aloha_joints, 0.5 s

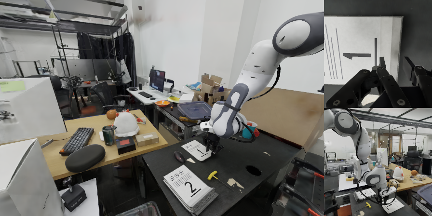R joints -6 57 -2 -113 0 175 -92, 566 -84 49, 8 -2 -100, -99 12 -8, 35. Camera 241 588 615, 72 -60 -36, -64 -77 0
[-0.113, 0.987, -0.035, -1.966, 0.004, 3.046, -1.613, 0.41]

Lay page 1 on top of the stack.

[-0.121, 1.054, -0.030, -1.906, 0.006, 3.060, -1.616, 0.41]
